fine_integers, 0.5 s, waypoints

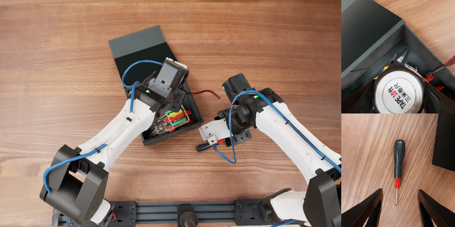R 220 -112 86, -9 23 -97, 93 36 0, 45. L 349 45 111, 45 -18 -87, -41 -91 -2, 57. Camera 30 57 935, 29 -2 -96, -2 -100 1
22021,-11217,8581,-16538,-24134,-2093,4515,34948,4493,11097,28931,-6207,7605,5687

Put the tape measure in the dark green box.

21596,-10368,8481,-16906,-23690,-2045,4464,36204,3837,12954,28432,-6384,8209,1520
